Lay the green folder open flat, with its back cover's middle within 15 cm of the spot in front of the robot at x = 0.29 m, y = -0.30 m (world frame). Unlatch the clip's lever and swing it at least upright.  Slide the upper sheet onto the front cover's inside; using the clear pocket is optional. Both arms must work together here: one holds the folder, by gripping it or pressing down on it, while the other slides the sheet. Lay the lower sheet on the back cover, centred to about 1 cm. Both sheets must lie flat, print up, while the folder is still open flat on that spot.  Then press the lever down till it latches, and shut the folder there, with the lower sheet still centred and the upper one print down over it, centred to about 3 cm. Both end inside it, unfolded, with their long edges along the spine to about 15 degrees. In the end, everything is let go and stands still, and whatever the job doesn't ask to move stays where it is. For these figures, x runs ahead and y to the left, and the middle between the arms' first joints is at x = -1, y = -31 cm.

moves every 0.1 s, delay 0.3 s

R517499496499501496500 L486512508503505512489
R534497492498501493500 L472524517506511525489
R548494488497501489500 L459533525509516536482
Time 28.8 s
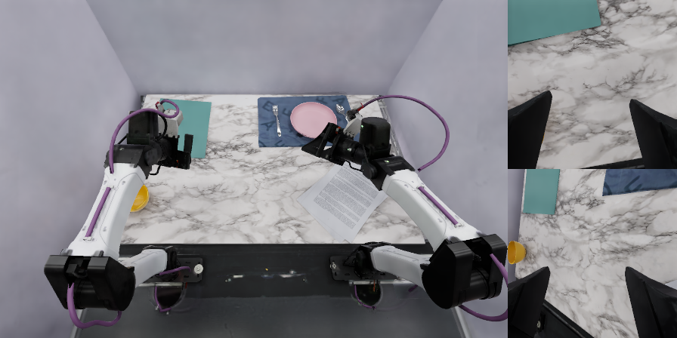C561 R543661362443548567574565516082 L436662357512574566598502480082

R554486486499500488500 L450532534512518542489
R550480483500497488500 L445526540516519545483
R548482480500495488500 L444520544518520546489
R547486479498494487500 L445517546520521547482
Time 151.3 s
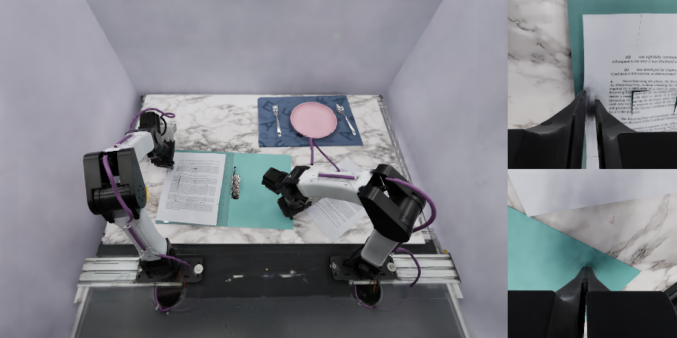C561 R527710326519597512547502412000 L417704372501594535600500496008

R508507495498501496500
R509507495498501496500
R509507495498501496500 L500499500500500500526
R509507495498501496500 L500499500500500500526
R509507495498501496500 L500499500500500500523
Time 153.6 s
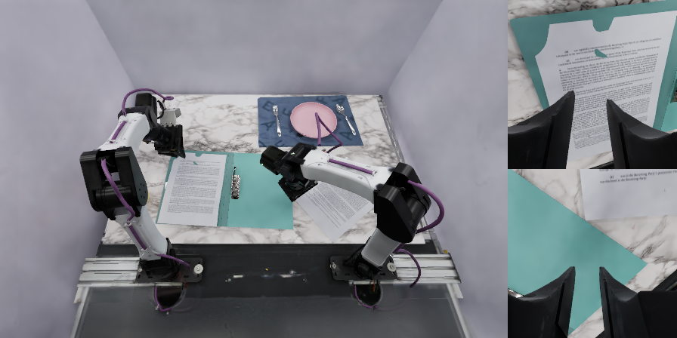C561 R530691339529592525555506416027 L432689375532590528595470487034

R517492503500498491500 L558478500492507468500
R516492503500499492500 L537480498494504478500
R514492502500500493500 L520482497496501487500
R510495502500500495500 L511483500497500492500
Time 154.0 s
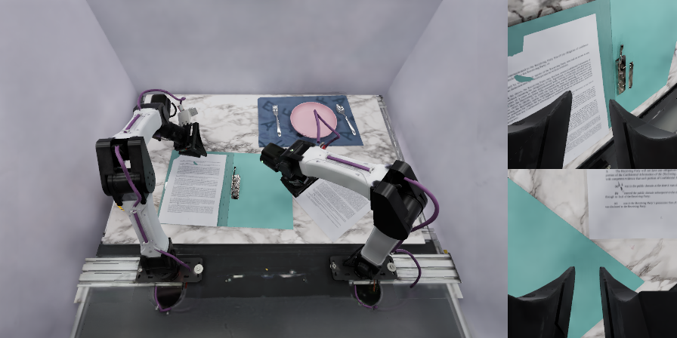C561 R533691342534589529559504419027 L452688376564576515577439482039

R506498500500500497500 L508486501498500494500
R503500499 L507487501498500495500
L506491500498500496500
L505496498497500497500
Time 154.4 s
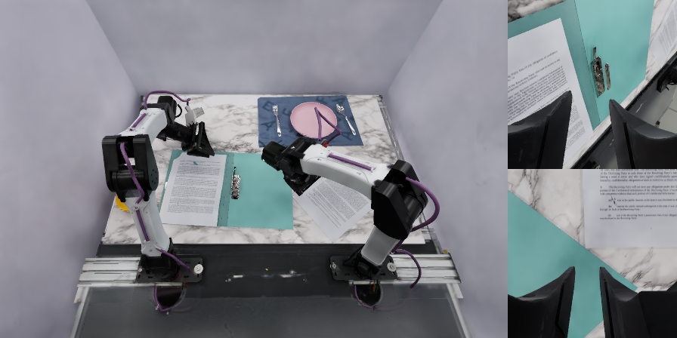C561 R536689342539587530560501420027 L458686375572569511569430482039

L503500498
hold
hold
hold
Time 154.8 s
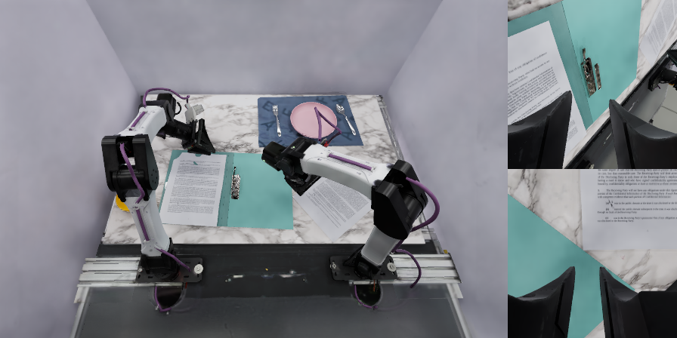C561 R537688342540587530560500420027 L459683375575566510566427483039

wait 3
R505511506498501504500
R512520511495501507500
R517529516493501510500
R516531517492499513500
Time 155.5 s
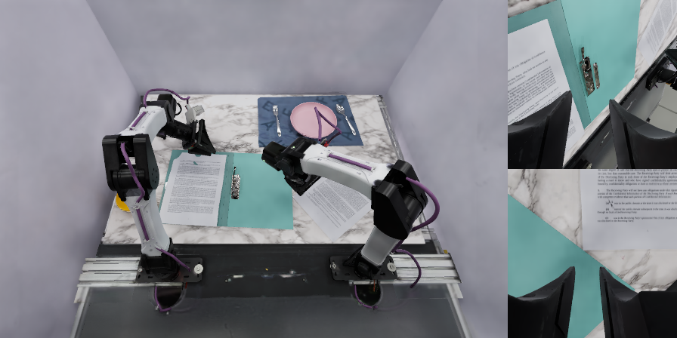C561 R537689343540587530560500420027 L460684375575565509566426484039

R509530518493497515500
R504528517493495515500
R498520513495495513500
R497520510495495511500
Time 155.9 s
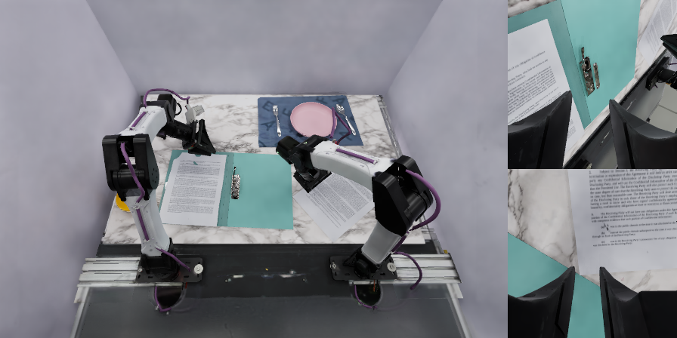C561 R546697347537590522555497417027 L460684375575565509566426484039

R496519507495495510500
R498519506495496509500
R499517505496497508500
R496515502497497507500
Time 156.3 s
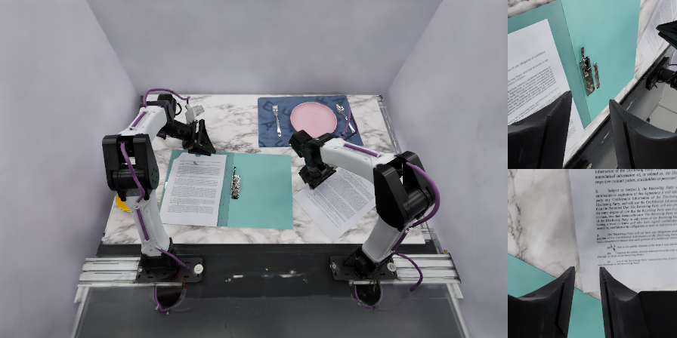C561 R549702351529594517556498417027 L460684375575565509566426484039

R493514499498497505500
R492513498499498504500
R492513498499498504500
R493513498499499504500
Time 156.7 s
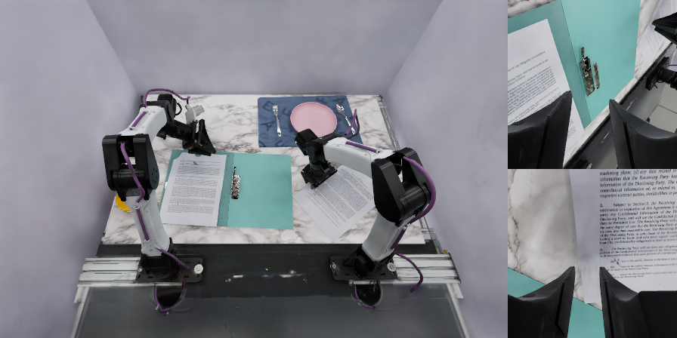C561 R551706353524596515557498418027 L460684375575565509566426484039

R492512499499499504500
R493510498499499503500
R494508498499499503500
R494505498499499503500
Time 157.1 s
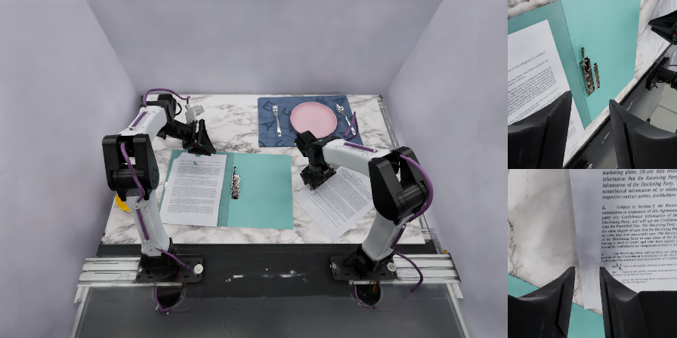C561 R551709353524596515558498418027 L460684375575565509566426484039

R494504498499499503500
R494504498499499503500
R494504498499499503500
R495504498
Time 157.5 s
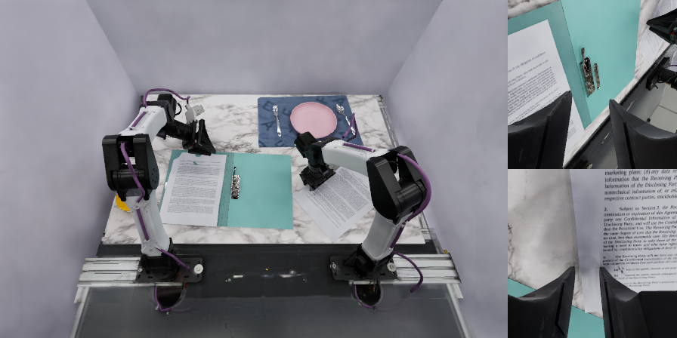C561 R550710353523596515558499418027 L460684375575565509566426484039

R496503497
R496503498
R497503498
R498503498
R498503498
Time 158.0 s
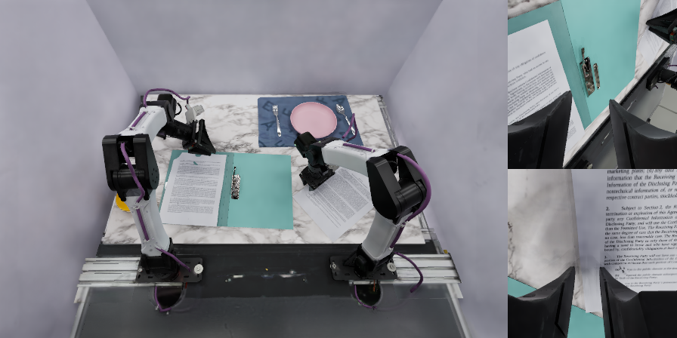C561 R550710353522596515558499419027 L460684375575565509566427484039

R498503498
R498503498
R498503498
R498503498
R498503498
R499503498
R499503498
R499503499
R498503498499500501473
R498503498499500501473
R498502499499500501483
R501502495498501500492
R502502495498501499492
R501502495498501499492
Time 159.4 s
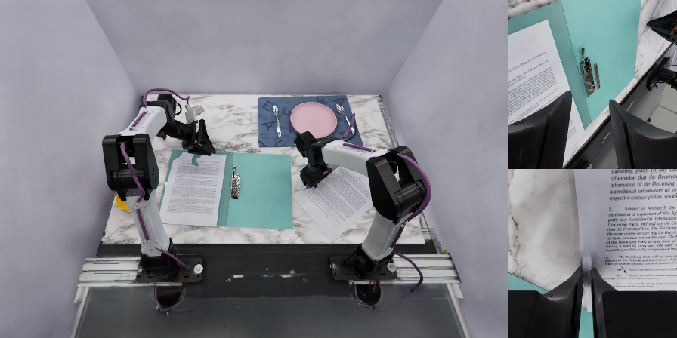C561 R549710354520597516559501419008 L460684375575565509566427484039

R502498495
R502494495
R502491495
R502487496
R502483497
R502479497
R501476498
R501473501
R501474505
R501476507504501500492
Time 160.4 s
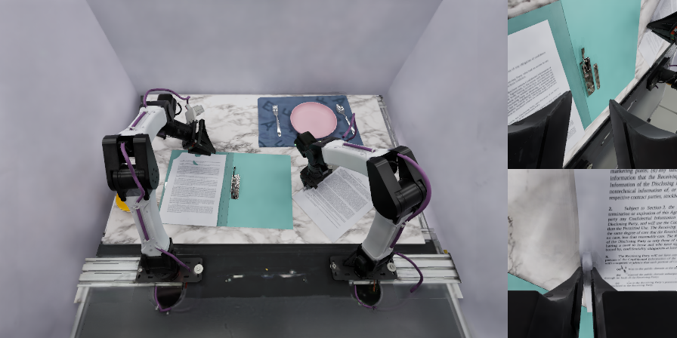C561 R549710352520597513559499419008 L460684375575565509566427484039

R501478507504501500492
R500478507505501500492
R500478508505501500492
R500478508505501500492
